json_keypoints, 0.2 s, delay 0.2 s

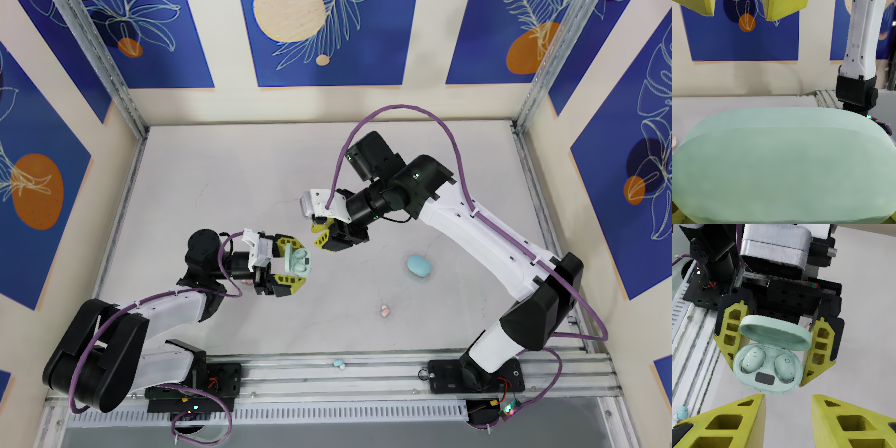R 202 25 286, -11 74 -66, 98 20 7, 23. L 182 63 202, -1 -100 -1, -100 1 0, 58. Camera -179 -9 961, 52 0 -86, -2 -100 -1
{"right": {"points": [214.9, -63.8, 365.8, 180.8, 20.8, 284.8, 222.8, 29.5, 287.6]}, "left": {"points": [183.3, 182.9, 204.1, 142.9, 63.3, 202.6, 220.9, 62.4, 202.3]}}

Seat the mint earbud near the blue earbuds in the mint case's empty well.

{"right": {"points": [240.4, -45.1, 329.1, 174.2, 32.1, 261.7, 212.9, 52.9, 261.8]}, "left": {"points": [183.2, 182.9, 204.1, 163.0, 63.1, 202.5, 200.7, 62.7, 202.3]}}
